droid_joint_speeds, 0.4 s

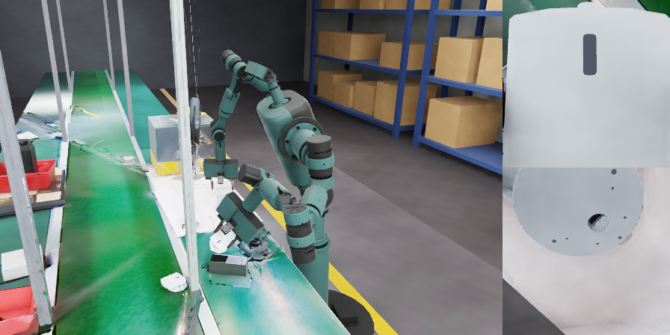R joints 58 122 86 112 21 22 -75, 399 -285 84, -6 -29 -96, 98 -21 1, 86. L joints -16 26 4 -145 127 -62 46, 447 292 143, 45 -35 -82, 57 -59 57, 59. Base. Head 6 63. Camera 557 1582 860, -15 -93 -34, -99 15 0

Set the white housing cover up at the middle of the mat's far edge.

[0.00, 0.00, 0.00, 0.00, 0.00, 0.00, 0.00, 0.00, 0.32, 0.29, -0.19, 0.23, -0.06, 0.33, -0.22, 0.78, 0.000, 0.000, 0.000, 0.00, 0.00]
